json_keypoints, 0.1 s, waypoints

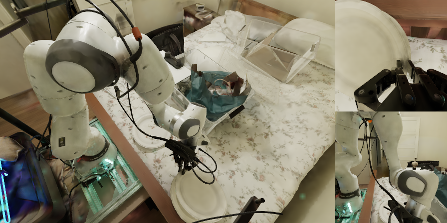R 262 -329 118, -48 -34 -81, -22 94 -26, 18. Camera 88 -426 901, 36 43 -83, 77 -64 0
{"arm": {"points": [319.2, -288.0, 215.5, 265.7, -346.4, 123.4, 257.3, -311.1, 113.5]}}

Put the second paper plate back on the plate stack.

{"arm": {"points": [322.3, -287.1, 213.0, 266.4, -336.7, 118.6, 261.9, -317.9, 113.5]}}
